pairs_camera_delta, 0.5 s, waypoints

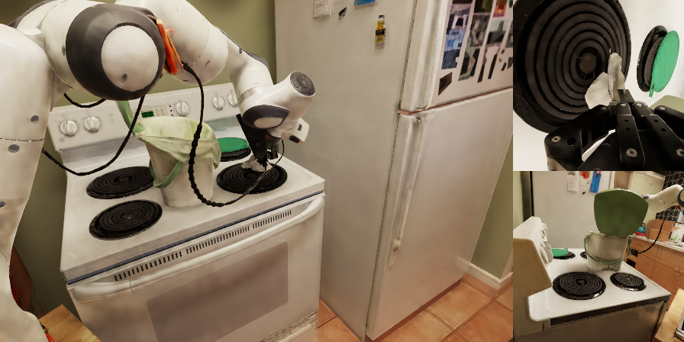R 8 -62 970, -29 40 87, -39 -88 28, 3. Camera 457, -5 -90 -43

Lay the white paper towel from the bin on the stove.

position x=+1 y=+18 z=+5 rotation rx=+0.6 ry=-0.3 rz=+0.4 grip=-3
